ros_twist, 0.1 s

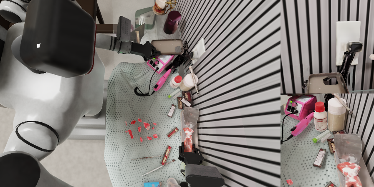R 399 -216 95, 8 62 -78, 99 -13 0, 38. L 283 190 90, 92 -1 -38, -1 -100 1, 2. Camera 205 -138 759, 0 21 -98, 100 1 0

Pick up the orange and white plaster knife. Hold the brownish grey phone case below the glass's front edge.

right_twist: {linear: {x: 0.005, y: 0.003, z: 0.013}, angular: {x: 0.06, y: -0.02, z: -0.03}}
right_gripper: {position: 0.000}
left_twist: {linear: {x: 0.000, y: 0.000, z: 0.000}, angular: {x: 0.00, y: 0.00, z: 0.00}}
left_gripper: {position: 0.000}
